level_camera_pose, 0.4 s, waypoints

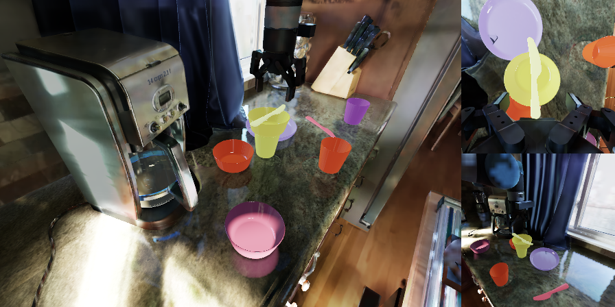R 110 225 562, 0 100 0, 73 0 -68, 85. Camera 429, -1 60 80, 100 1 0
R528556391500600500573500432085

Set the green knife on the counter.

R525553390500600499575500433085
